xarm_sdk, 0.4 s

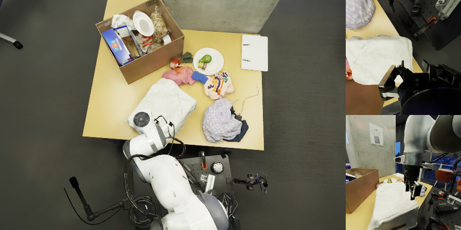R 477 188 274, -1 -1 -100, -76 65 0, 65. Camera 276 76 1428, 25 -2 -97, -6 -100 0
arm.set_servo_cartesian([477.0, 187.8, 274.3, -179.9, -0.6, -130.3])
arm.set_gripper_position(630)

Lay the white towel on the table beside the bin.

arm.set_servo_cartesian([504.9, 233.7, 226.3, -180.2, 0.0, -130.2])
arm.set_gripper_position(627)
